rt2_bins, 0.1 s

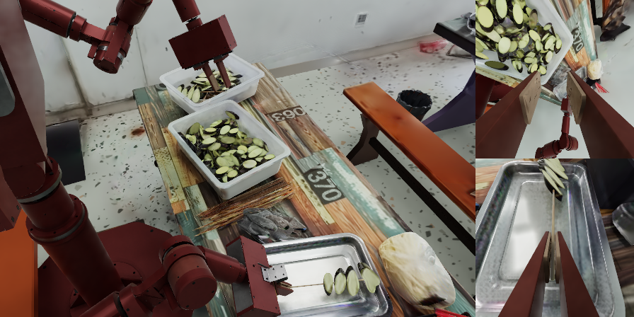R 414 -410 56, 67 -16 -72, -23 -97 0, 3. L 448 25 287, 24 -43 -87, 69 -56 46, 26. Camera 207 -660 751, 27 65 -71, 92 -39 -1

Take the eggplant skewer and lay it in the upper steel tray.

0 127 128 123 128 128 128 251 128 128 128 128 128 128 161
